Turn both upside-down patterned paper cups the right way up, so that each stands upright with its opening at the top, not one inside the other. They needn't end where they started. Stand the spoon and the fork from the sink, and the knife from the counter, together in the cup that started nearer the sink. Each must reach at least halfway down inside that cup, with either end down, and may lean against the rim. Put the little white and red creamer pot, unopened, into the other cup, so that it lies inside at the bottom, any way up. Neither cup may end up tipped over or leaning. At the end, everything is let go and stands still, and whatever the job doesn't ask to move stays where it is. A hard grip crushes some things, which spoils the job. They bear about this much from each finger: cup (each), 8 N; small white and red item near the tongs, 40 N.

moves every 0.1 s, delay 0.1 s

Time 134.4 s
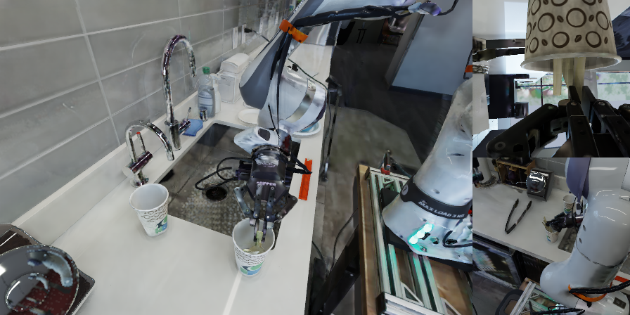C538 R514599309484542411598496480010e590472356

R494510505502503504490
R494507504501503504490
R494505504501503504490
R494504504501503504490
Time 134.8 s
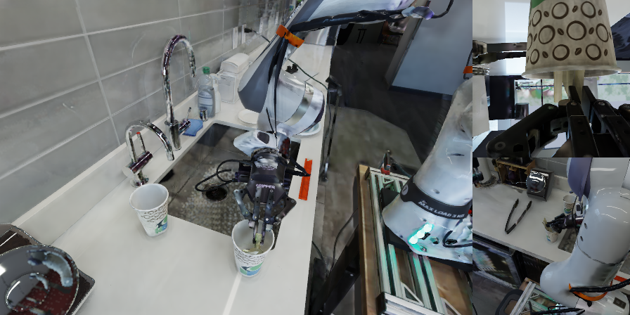C538 R514601310484542411598496480010e589472356

R494503504501503504490
R495503504502503504490
R496503504502502504490
R499503502
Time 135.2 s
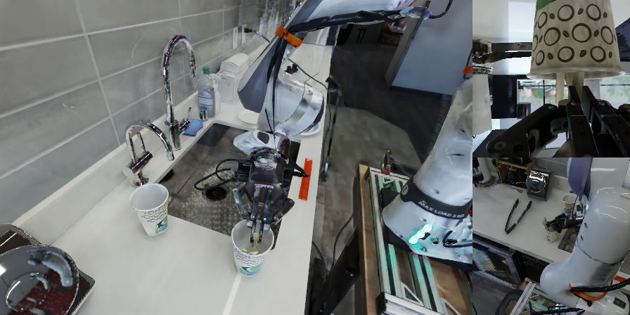C538 R512601310481542411598498478010e589473356

R501502501
R502501500
R503500499
R502500499
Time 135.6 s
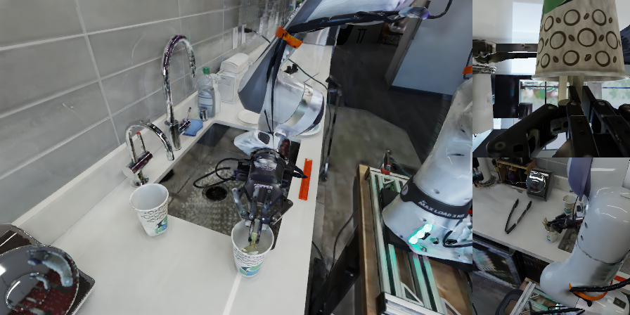C538 R512602311480543412597500478010e588473357

hold
hold
hold
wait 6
R500498500500500500522
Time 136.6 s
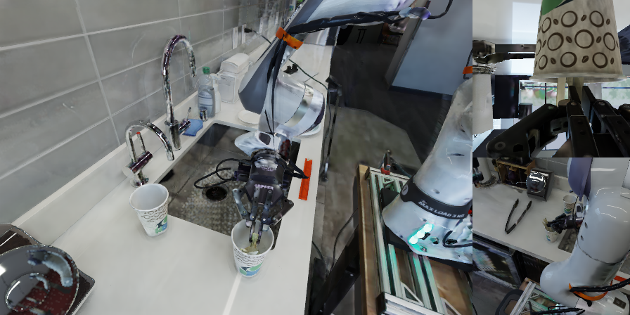C538 R512602311480543412597500478010e588473357

R500498500500500500522
R500498500500500500521
R500498500500500499512
hold
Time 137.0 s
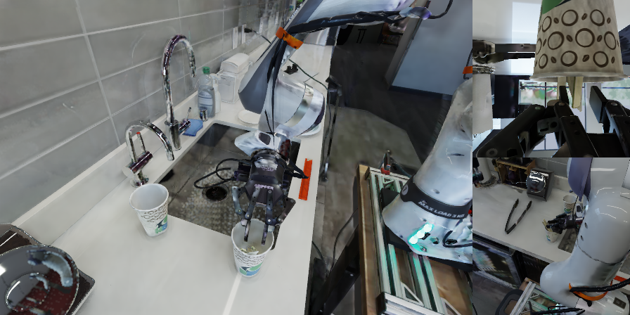C538 R512602311480543412598500478032e589473356

hold
hold
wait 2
R504494513
R507487527
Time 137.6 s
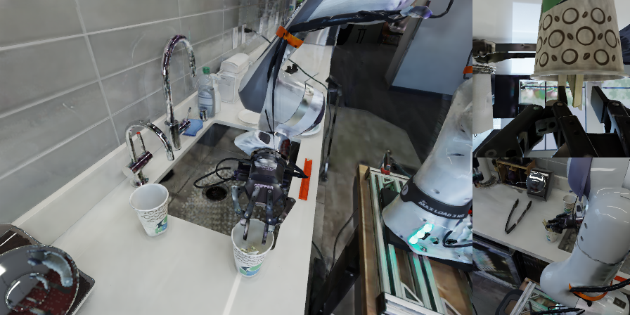C538 R512601311480543412597500478032e589472356

R508488526
R511480532
R513475533
R514466532498498500540
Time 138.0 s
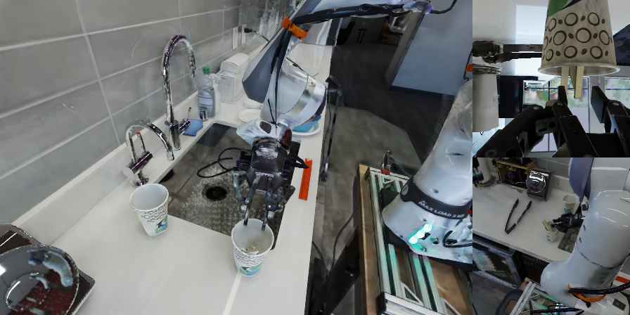C538 R513598318478544413597500476032e593471357

R513459531498498500540
R513453525499498500540
R512449519499497499540
R511462511500497499534
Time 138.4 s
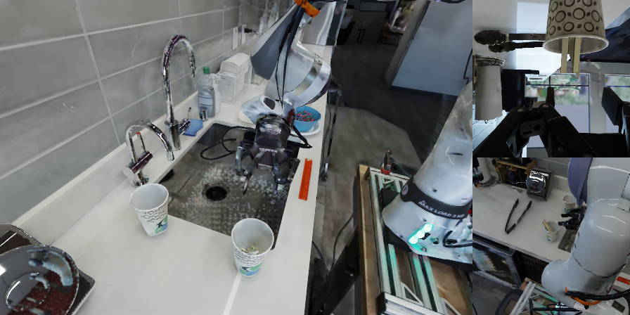C538 R514588327478542412597501475060e600468356

R511477506500497499525
R510490502500498499515
R510498501499498499506
R508500502498498498500
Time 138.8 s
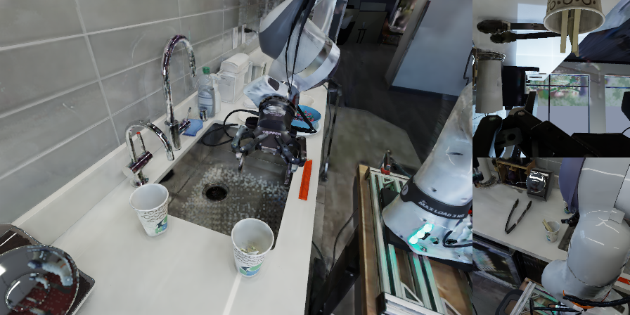C538 R515580329477544413597501476089e607466352

R507500502498497499500
R504499503
R502500502
hold
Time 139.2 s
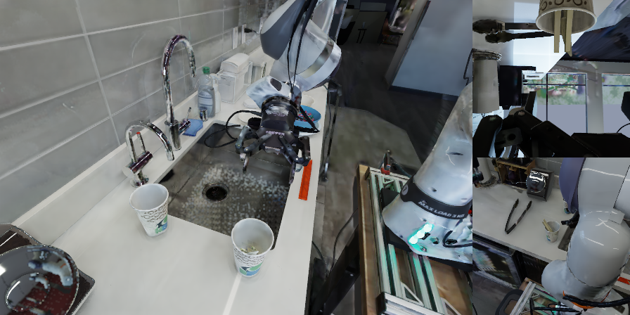C538 R517580329479543412597500477089e607466352

R498500500
R497501500
R496501500
R497501500
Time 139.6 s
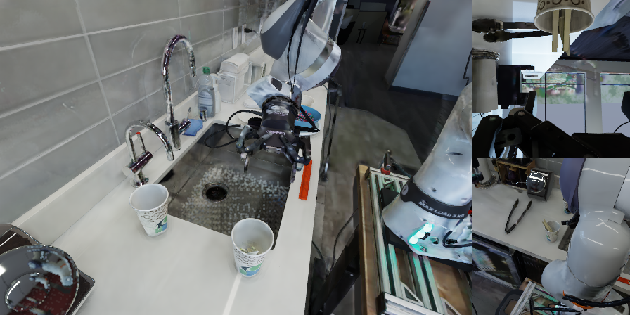C538 R517580329480542412597500478089e607466353

R498501500
hold
hold
hold
